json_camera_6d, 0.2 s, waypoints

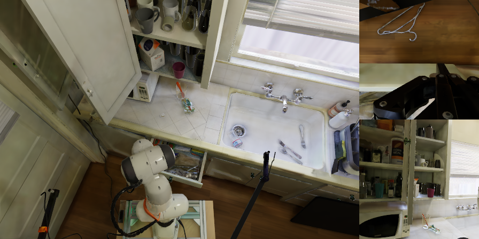R -233 364 1565, -2 52 86, -96 -24 12, 0. Camera 1507, 0 -46 -89
{"arm": {"position": [-0.233, 0.364, 1.565], "rotation": [-0.270, 0.822, -0.502, -0.963, -0.240, 0.124], "gripper": 0.000}}

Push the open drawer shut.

{"arm": {"position": [-0.235, 0.391, 1.622], "rotation": [-0.261, 0.812, -0.522, -0.965, -0.232, 0.121], "gripper": 0.000}}
